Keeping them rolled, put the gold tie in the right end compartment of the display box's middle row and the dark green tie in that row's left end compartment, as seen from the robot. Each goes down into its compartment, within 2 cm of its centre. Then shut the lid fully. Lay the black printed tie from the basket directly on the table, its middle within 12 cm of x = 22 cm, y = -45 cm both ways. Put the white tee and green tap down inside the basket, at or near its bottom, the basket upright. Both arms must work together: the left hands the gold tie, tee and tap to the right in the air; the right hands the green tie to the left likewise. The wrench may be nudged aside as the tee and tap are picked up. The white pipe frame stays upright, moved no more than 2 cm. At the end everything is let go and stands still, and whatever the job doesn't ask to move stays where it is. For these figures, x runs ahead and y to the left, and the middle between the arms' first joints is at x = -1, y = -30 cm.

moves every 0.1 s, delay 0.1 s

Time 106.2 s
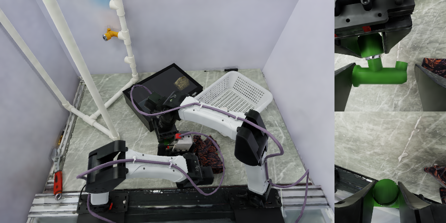C554 R493681341478597507593518532032 L499680334480537591597520513088

R502506501
R501506503
R500505506
R499503514 L498499500
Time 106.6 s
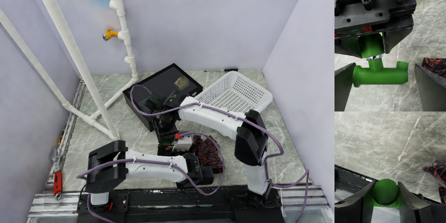C554 R494681341479598506593518532032 L499680334480537591597520513088

R497501522 L498499499
R500498533500502499490 L495498497
R506496538501503498490 L492496495
R518496535502504497490 L488495493
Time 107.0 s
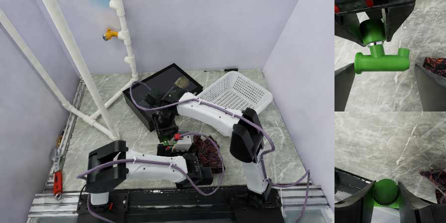C554 R493680346479598507593518532032 L498680334480537591597521513088

R526495533503505496490 L486492491
R534496530504506496490 L484490489
R537493530505507496490 L482490489
R540491530506507496490 L486491492
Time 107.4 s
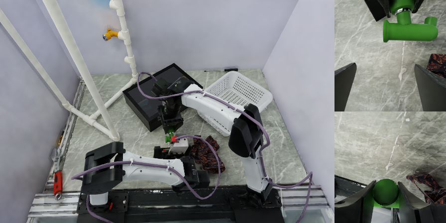C554 R500679355481598508595516527032 L495680332481537591597520513088

R543487529507507496490 L489493496
R544485528508507496490 L493494498
R544485528508507495490 L494495499
R544487527508507495490 L495495499
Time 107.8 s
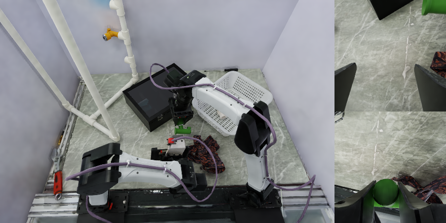C554 R511677364485598513597512520032 L494679331480537591597519513088

R544489528508507495490 L495495499
R544491527507507495490 L496495499
R544491528507507495490 L497497499
R544491529507506495490 L498499499
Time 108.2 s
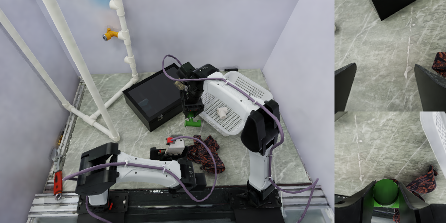C554 R523675372489598519599508513032 L493678330480537591597519513088

R544492529507506495490
R544491529508506495490
R544490530508506496490
R543489531509506496490
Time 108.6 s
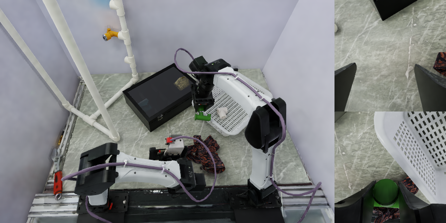C554 R536674379494597522600505507032 L492678330480537591597520513088

R542489532510506496490
R541489534510505496490
R540489536511505497490
R539493537510504497490
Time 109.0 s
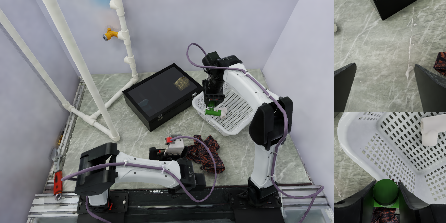C554 R548674385498597524600501501032 L492678330480537591597520513088

R539497539510503498490
R538504540508502498490
R537511540507501498490
R535517540505500498490
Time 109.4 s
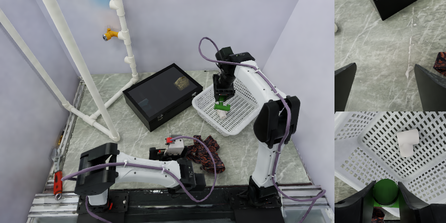C554 R560673392501596529600500497032 L492678330480537591597520513088

R534521539504499499490
R533520539505498500490
R534519540505498500490
R533519538506498500490
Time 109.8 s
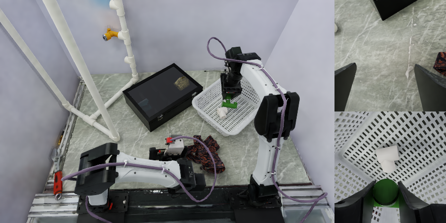C554 R571680400502596528600499496032 L492678330480537591597520513088

R531521538506498500490
R526527533505498500490
R522531531505499500490
R518535529505499500490
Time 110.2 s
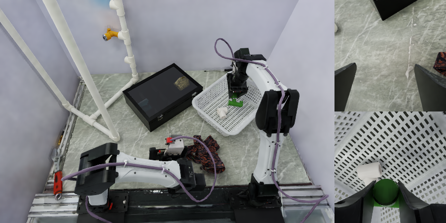C554 R581687406503596529600498496032 L492678330480537591597520513088

R515538526505499500490
R512539521504499500490
R510540516
R507533513
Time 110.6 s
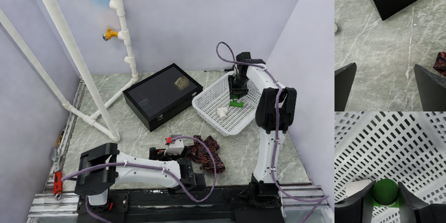C554 R585695411502595531600499497032 L492678330480537591597520513088

R505525512
R504517510503501500490
R504513509
R504512507
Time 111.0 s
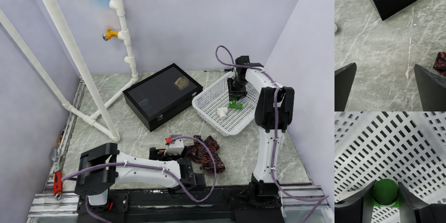C554 R585700412502595531600499498032 L492678330480537591597520513088

R504511506
R504511506
R504511505
R504510504500501500514
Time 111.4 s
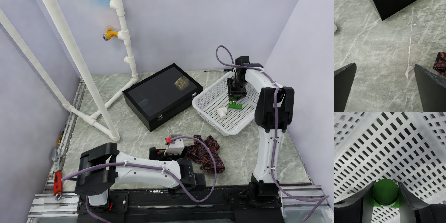C554 R585700413502594533600499498032 L492678330480537591597520513088

R503509502
R501505501
R500501501500500500489
R499499500500500500488
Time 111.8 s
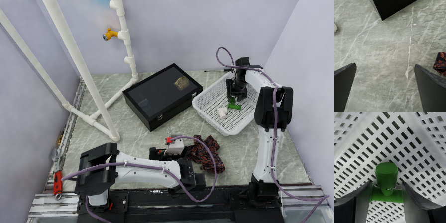C554 R586703414502595533600499497044 L492678330480537591597520513088

R499499500500500500491
hold
hold
hold
R499495499500500500518
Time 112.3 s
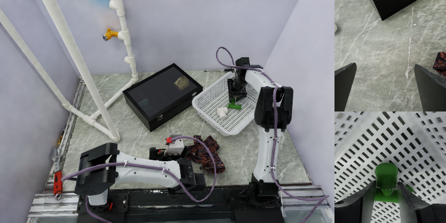C554 R586703414502594533600499497034 L492678330480537591597520513088

R499490498500500500518
R499477497500500500526
R499467495500500500513
R499463496501500500509
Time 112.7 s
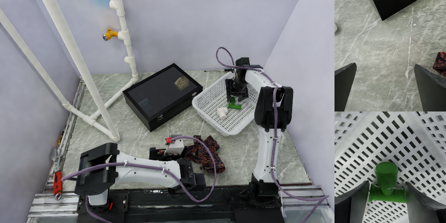C554 R586703413502595531600499497059 L492678330480537591597520513088

R499458498502500500512
R499458497502500500512
R499456497503500500509
R499458498504500500500
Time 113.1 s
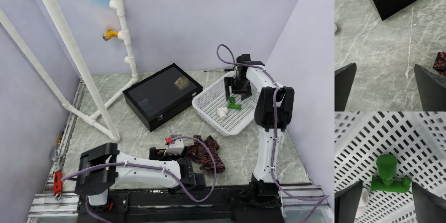C554 R586698412502596530600499497074 L492678330480537591597520513088

R499460497504500500500
R500460498504500500500
R500459499505500500500
R499459500505500500500
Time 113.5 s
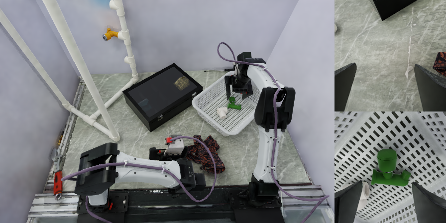C554 R586695411502596528600499497075 L492678330480537591597520513088

R499460499505500500500
R499463499505500500500
R500466499505500500500
R499469499505500500500
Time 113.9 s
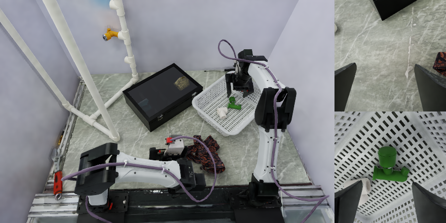C554 R586692411502596528600499497075 L492678330480537591597520513088

R499470500505500500500
R500469501506500500500
R499469502506500500500
R499471502506500500500
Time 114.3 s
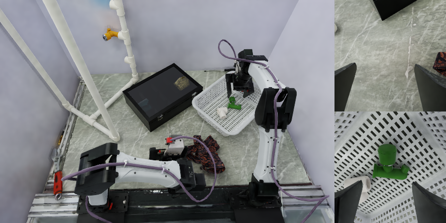C554 R586691411502596528600499497075 L492678330480537591597520513088

R500480502504500500500
R500493500
R500505498
R500511498
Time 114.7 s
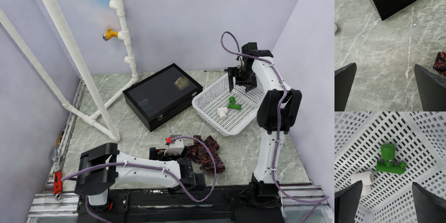C554 R586682412502594535600499497075 L492678330480537591597520513088

R500511499
R500510500
R500510500
R500510500
R500510500
R500509500
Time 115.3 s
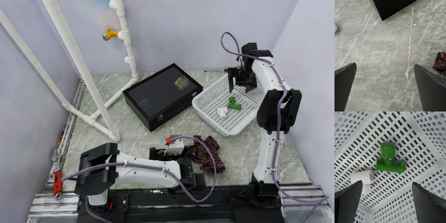C554 R586682411502594534600499497075 L492678330480537591597520513088

R500506500
R500502500
hold
hold
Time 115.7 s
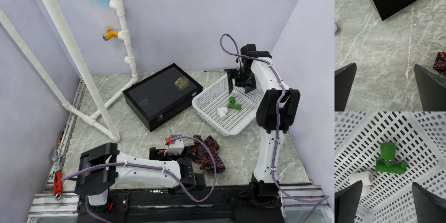C554 R586684411502595532600499497075 L492678330480537591597520513088

R493501505504493501500
R487502509507485503500
R481502513509478503500
R479496517512474504500
R477490521516472504500
